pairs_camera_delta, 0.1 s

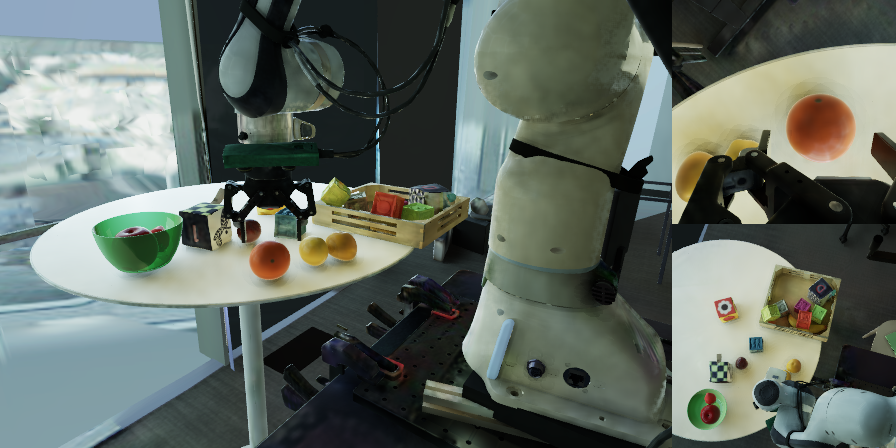R -114 29 728, -1 95 31, -99 3 -12, 88. Camera 325, 0 -95 -31

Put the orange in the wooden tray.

position x=-3 y=+22 z=+9 rotation rx=+0.0 ry=-0.2 rz=-0.7
